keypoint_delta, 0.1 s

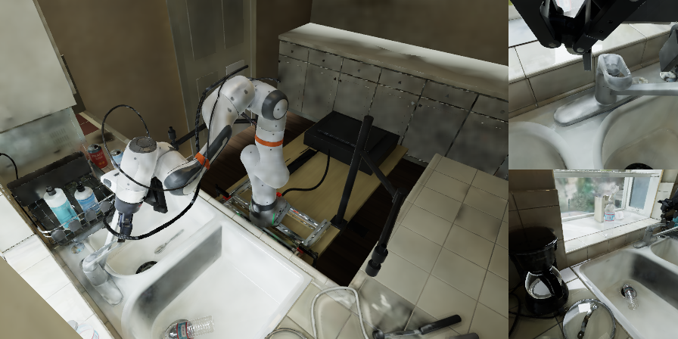R -428 775 586, -40 91 -14, -35 0 94, 67. Camera 1001, 0 66 75, 100 0 0

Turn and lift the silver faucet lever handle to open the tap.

R495501497498499505501499497
